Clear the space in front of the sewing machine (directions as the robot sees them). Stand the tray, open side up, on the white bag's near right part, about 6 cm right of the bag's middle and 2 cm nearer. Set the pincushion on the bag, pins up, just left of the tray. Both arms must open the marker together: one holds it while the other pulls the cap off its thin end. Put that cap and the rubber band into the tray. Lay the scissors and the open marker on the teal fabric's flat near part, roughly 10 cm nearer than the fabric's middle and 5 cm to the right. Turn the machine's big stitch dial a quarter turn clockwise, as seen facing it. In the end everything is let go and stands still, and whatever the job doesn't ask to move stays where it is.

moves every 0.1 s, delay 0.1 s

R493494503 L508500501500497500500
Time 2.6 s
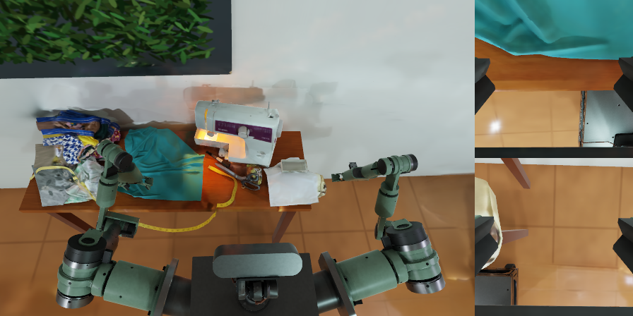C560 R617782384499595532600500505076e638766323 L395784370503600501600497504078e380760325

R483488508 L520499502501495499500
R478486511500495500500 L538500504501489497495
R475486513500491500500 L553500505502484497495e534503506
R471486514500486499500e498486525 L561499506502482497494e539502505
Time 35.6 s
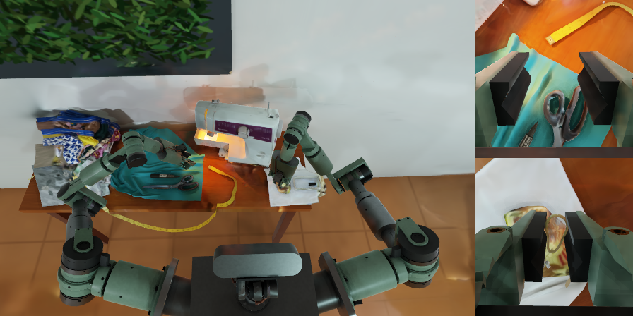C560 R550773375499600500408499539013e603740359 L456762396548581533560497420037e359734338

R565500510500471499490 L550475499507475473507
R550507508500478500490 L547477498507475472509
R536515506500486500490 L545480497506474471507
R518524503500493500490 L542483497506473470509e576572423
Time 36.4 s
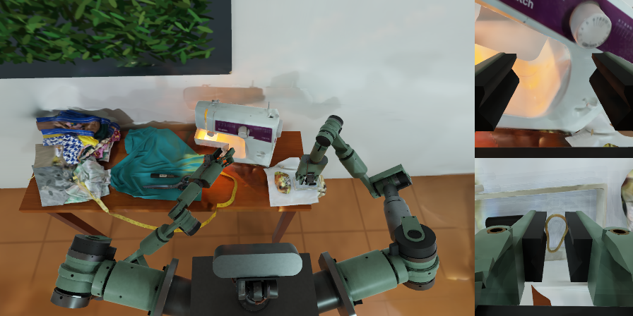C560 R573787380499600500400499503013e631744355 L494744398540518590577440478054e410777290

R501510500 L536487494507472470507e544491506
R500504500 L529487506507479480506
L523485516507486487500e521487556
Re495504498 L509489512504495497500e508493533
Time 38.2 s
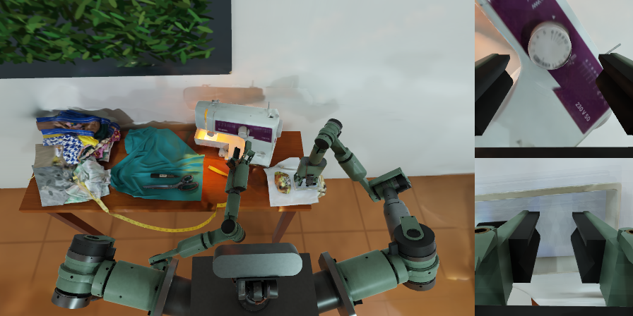C560 R574788380500600500400500503023e631745354 L506740403514501599559420493059e428773296

R501472500 L502503522e488491543
R506471501 L502500523502500501500
R512471501 L503499521
R516474501 L502500514e495490527
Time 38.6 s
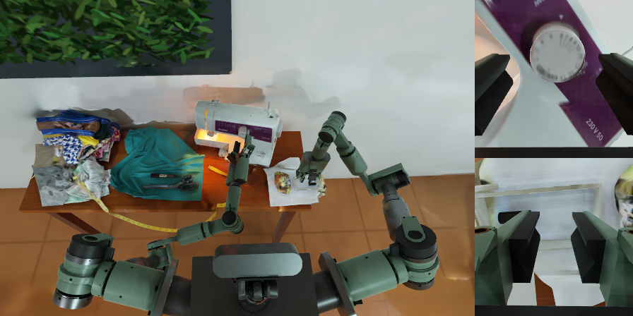C560 R575776380499600500400499503023e630741358 L507742412514500599559420492059e425770307

R518478502 L501499509e493489529
R513485501 L500498505500500500474
R508491501 L500499501500500500474
R504496500 L500500500500500500480e497495510
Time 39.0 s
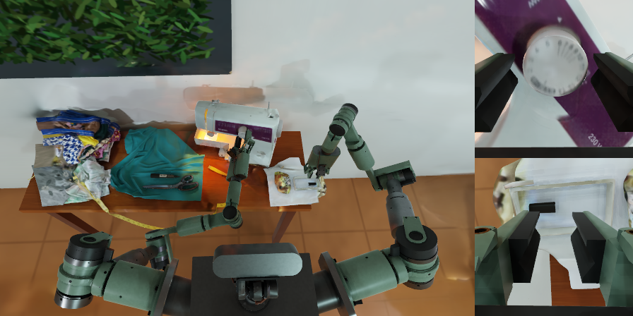C560 R581769381499600500400499503023e632737360 L507741415514500599559420492041e423767314

L500500500500500500492e498495510
L500499501500500500492
L500500500500500500492
hold
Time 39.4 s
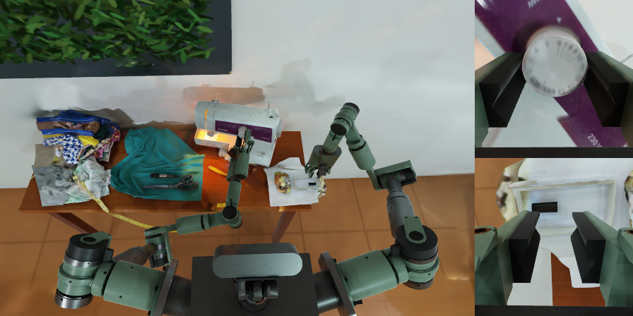C560 R581769381499600500400499503023e633737360 L507741415514500599559420492042e423766316

hold
hold
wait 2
L500500500501500505490
L500500500502500510490
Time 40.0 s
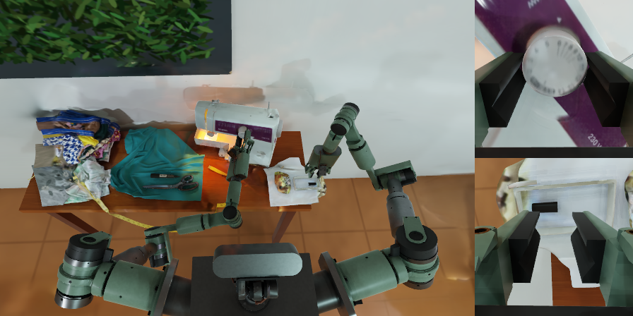C560 R581769381499600500400499503023e633737360 L507741415514500599561421491042e422765318

L500500500504500521490e495489521
L500500500506500532490e494484529
L500499501507500537490
L500499501507500538490
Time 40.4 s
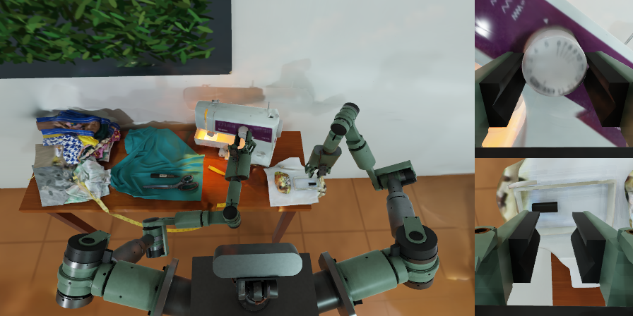C560 R581769381499600500400499503023e633737360 L506741415513500599589457488042e420761326

L500499501507500539490
L500500501507500539490e498481526
L500500501508500538490e498479527
L500498501508500539490
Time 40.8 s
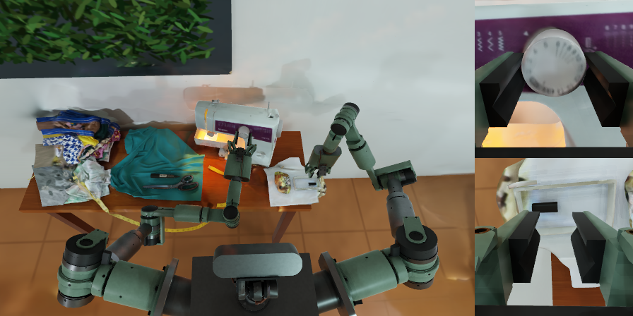C560 R581769381499600500400499503023e633737360 L506741415513500599598517487041e419755334

L500498500506500533490
L501499500505500526490
L500500501503500517490
L500500501502500510490
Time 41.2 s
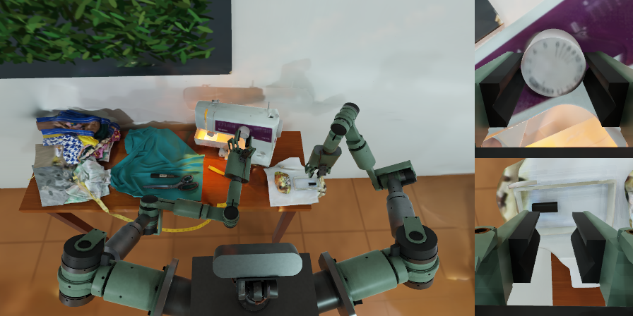C560 R581769381499600500400499503023e633737360 L506741415513499599582556490041e419749340

L500500500501500505490
hold
Le500496503
Le500496503
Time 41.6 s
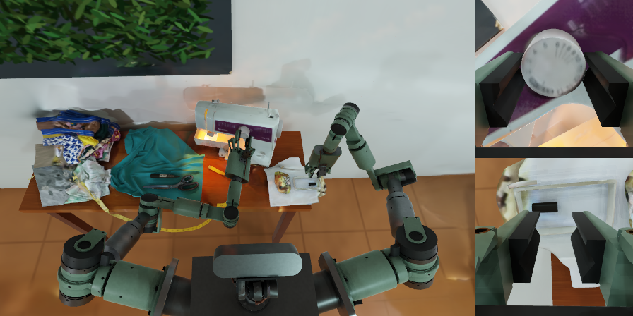C560 R581769381499600500400499503023e633737360 L506741415513499599580559490041e419748341

hold
hold
hold
L501500500500500500521
L500500500500500500521
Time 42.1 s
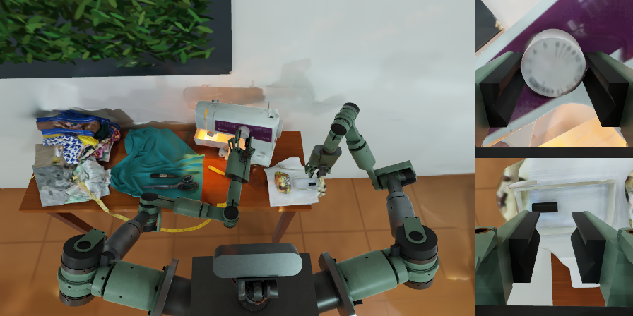C560 R581769381499600500400499503023e633737360 L506741415513500599580560490043e419748342

L500500500500500500518
L500499501500500500506
L499499496
L498500491
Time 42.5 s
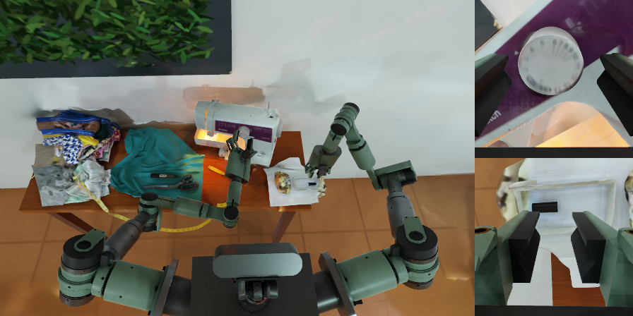C560 R581769381499600500400499503023e633737360 L506741414513500599580560489061e419748341

L496500481
L495500473
L495501473e503504495
L496501474e503503496
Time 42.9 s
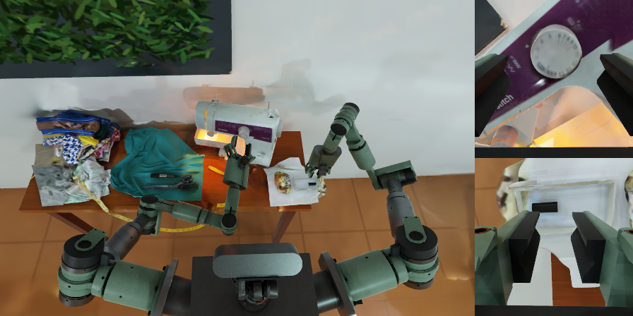C560 R581769381499600500400499503023e633737360 L504741405513500599579560490061e419750339

L497500482
L498500490
L499500496
hold
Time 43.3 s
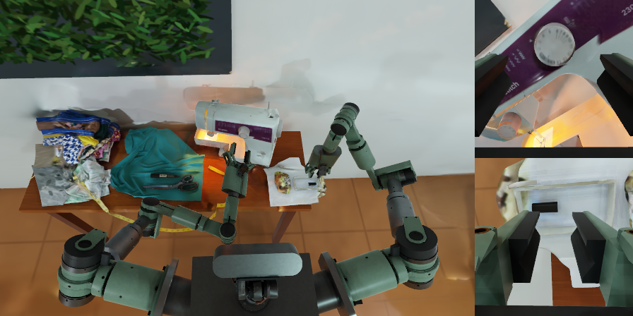C560 R581769381499600500400499503023e633737360 L503741400513500599580560490061e419751338

hold
hold
hold
hold
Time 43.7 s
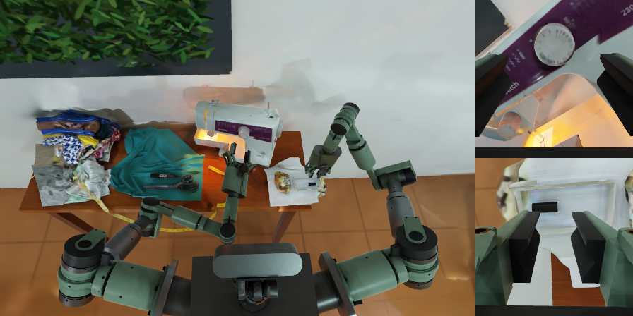C560 R581769381499600500400499503023e633737360 L503741399513500599579560490061e419751338

hold
hold
hold
hold
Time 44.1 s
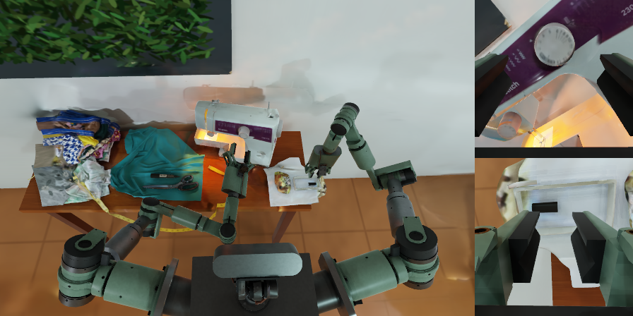C560 R581769381499600500400499503023e633737360 L503741399513500599579560490061e419751338

hold
hold
hold
hold
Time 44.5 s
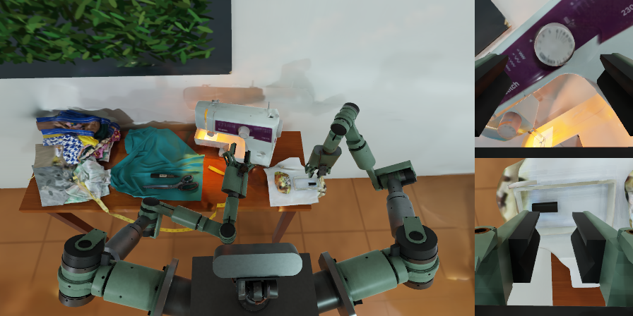C560 R581769381499600500400499503023e633737360 L503741399513500599579560490061e419751338

done
